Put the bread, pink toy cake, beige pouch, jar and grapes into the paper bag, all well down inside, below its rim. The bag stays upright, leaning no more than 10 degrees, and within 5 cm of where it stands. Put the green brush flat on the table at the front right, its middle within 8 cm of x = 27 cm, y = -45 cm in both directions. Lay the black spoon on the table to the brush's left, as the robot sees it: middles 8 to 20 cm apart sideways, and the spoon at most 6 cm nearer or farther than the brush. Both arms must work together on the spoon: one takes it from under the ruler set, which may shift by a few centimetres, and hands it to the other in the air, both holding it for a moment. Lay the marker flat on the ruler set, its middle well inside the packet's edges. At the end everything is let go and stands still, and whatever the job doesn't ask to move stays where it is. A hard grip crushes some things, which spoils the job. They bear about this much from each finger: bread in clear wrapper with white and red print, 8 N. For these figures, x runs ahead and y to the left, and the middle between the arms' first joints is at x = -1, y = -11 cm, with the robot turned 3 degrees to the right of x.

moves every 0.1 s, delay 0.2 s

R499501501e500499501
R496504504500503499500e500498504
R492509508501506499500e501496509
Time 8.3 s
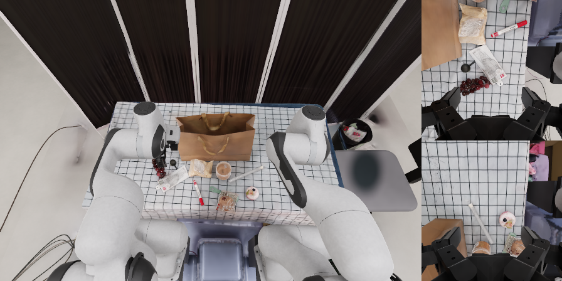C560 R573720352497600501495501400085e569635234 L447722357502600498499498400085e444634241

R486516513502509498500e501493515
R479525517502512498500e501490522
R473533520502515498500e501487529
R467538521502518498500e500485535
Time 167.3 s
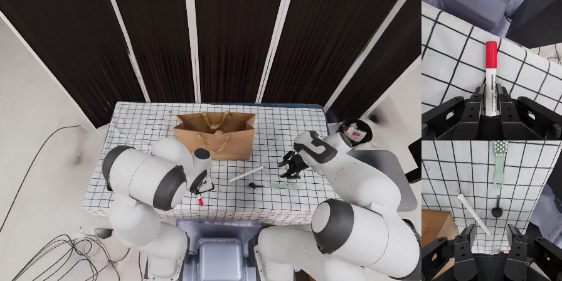C560 R581754354450587499501500400045e580627264 L479791339490597480407483466014e456631299

L473461514504523498490
L467469514505525498490
L463481512504527499490
L461490510503528499490
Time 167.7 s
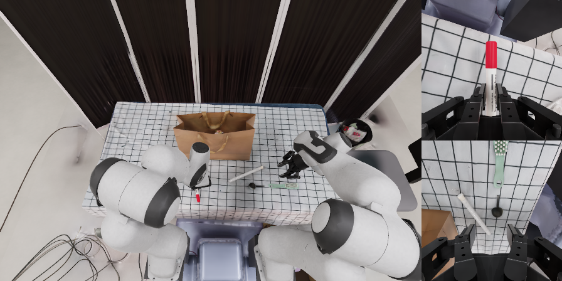C560 R581754354450587499501500400045e580627264 L477781343489598482403486481014e453628290

L462495510503528500490
L463498511503528500490
L465498513503529500490
L467499514504529500490
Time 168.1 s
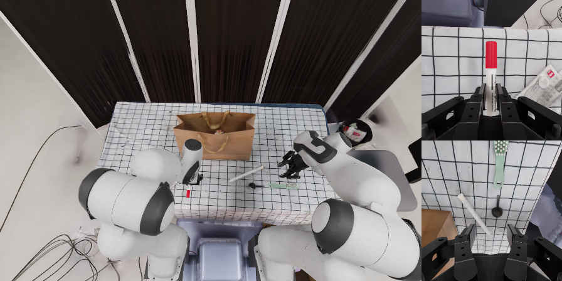C560 R581754354450587499501500400045e580627264 L466778348486598487401487510014e450627285

L468499514504529500490
L469499514503529500490
L469500513503529500490
L469500514503529500490
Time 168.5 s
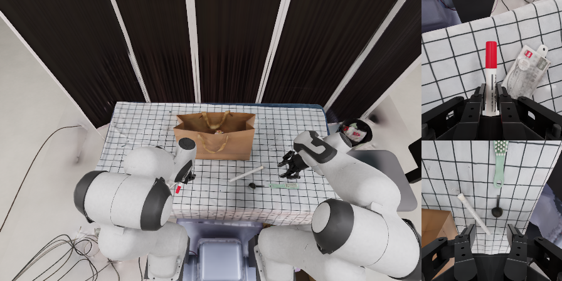C560 R581754354450587499501500400045e580627264 L458777352482598491407487534014e448627285

L470504514502529500490
L471507513502529500490
L479516510502523500490
L487523507501516499490
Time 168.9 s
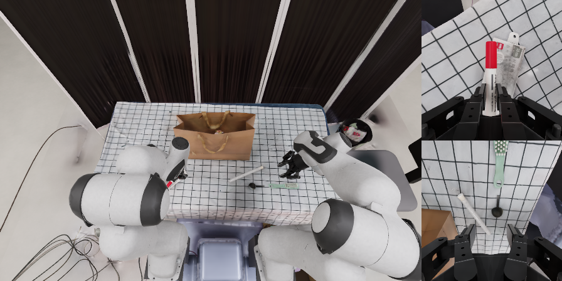C560 R581754354450587499501500400045e580627264 L447777357479598497422485561014e446627287

L494526504501511498490
L498526504501509498490
L498522505501506498490
L500517506502503498490
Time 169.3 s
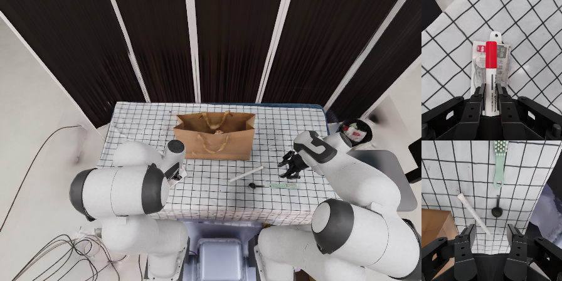C560 R581754354450587499501500400045e580627264 L443781358478598500431484570014e445628291

L502514506
L503513505
L503513504
L503514503
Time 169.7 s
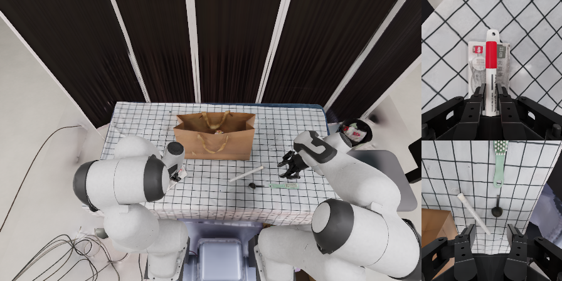C560 R581754354450587499501500400045e580627264 L442785358478598500433485573014e445629297

L503514503
L503511503
L503508503
L504506503
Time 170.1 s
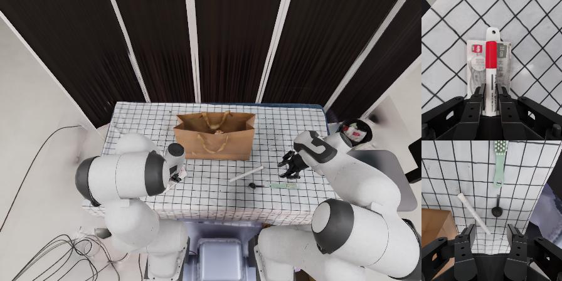C560 R581754354450587499501500400045e580627264 L442788358478597500434485573014e444630301

L504504503
L504504503
L504504502
L503503501
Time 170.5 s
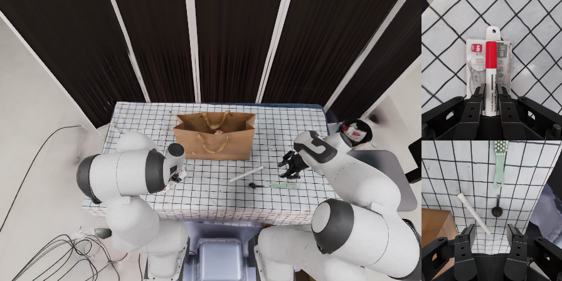C560 R581754354450587499501500400045e580627264 L442788359478598500434485573014e444631302

L502503500
hold
hold
hold
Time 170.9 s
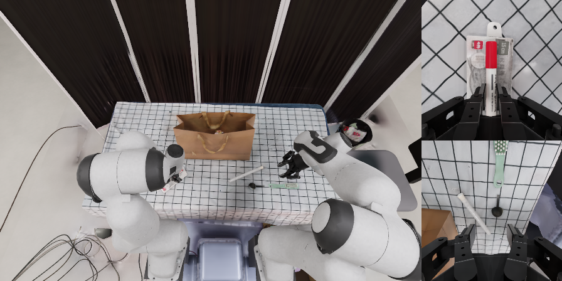C560 R581754354450587499501500400045e580627264 L443789359480598502433485573014e444631304

hold
hold
L500499501500501501531
L500499501500501501531
L500499500500500501530
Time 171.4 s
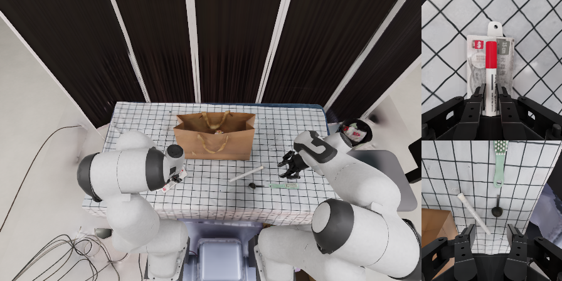C560 R581754354450587499501500400045e580627264 L443790359480598502433485573015e444631304

L500499500499500500521
L500499499499500500512
hold
hold
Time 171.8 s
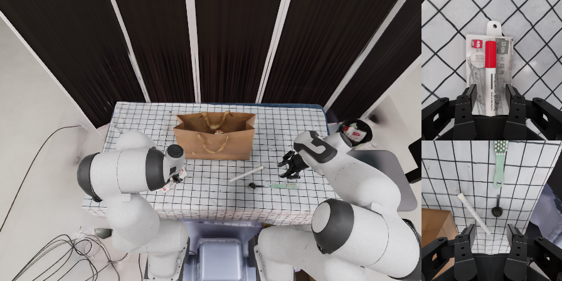C560 R581754354450587499501500400045e580627264 L443789359480598502433485573043e444631304

hold
hold
hold
hold
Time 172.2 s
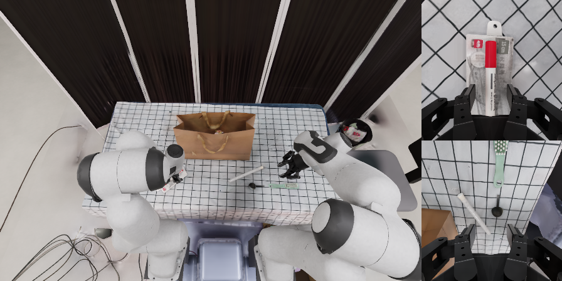C560 R581754354450587499501500400045e580627264 L443789359480598502433485572045e444631304

hold
hold
L501485499
L503471500
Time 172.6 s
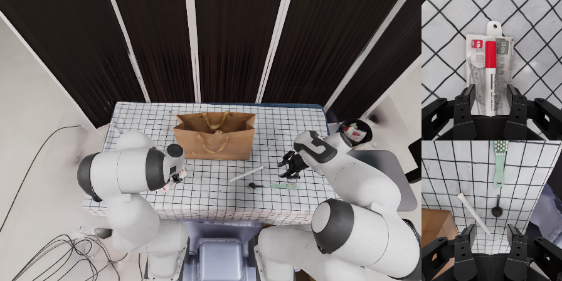C560 R581754354450587499501500400045e580627264 L443789359480598501433485573045e444631303

L499448500
L494429499
L483418498503501501500
L474414498504501501500
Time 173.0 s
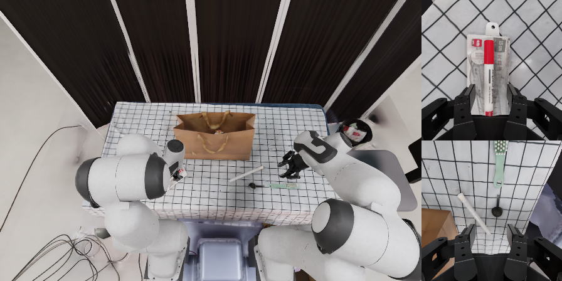C560 R581754354450587499501500400045e580627264 L443783361480598499433487573045e445629296

L470423497504501500500e480502405
L470434497503500499500e472507422
L480458497
L489477499
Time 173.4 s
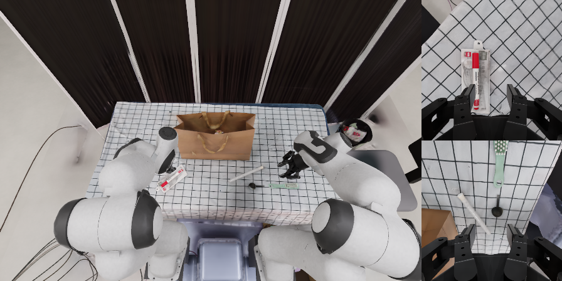C560 R581754354450587499501500400045e580627264 L437760362479598500433486573045e443627271

L493491500
L494498501
L494501501
L493501501
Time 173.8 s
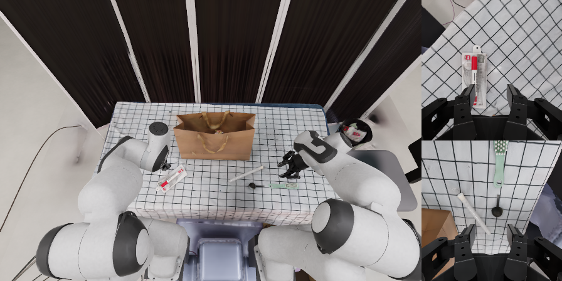C560 R581754354450587499501500400045e580627264 L435752361481598501432486572045e438628260

L493500501
L495500501
L497500501
hold
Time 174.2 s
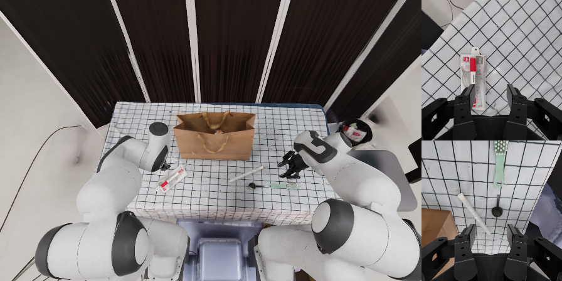C560 R581754354450587499501500400045e580627264 L433752361480598501433486573045e438628260

hold
hold
hold
hold
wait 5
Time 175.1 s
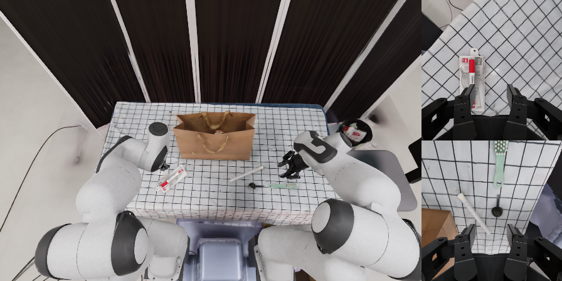C560 R581754354450587499501500400045e580627264 L433752361480598501434485573045e437628260

hold
hold
hold
hold
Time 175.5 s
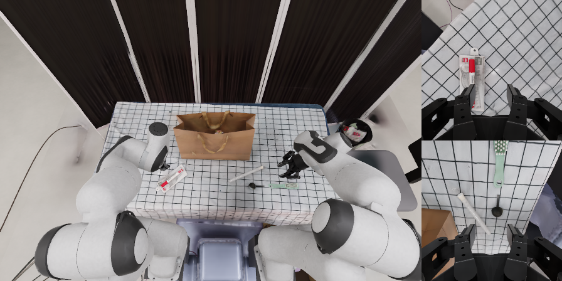C560 R581754354450587499501500400045e580627264 L433752361480598501433485573045e437628260

done
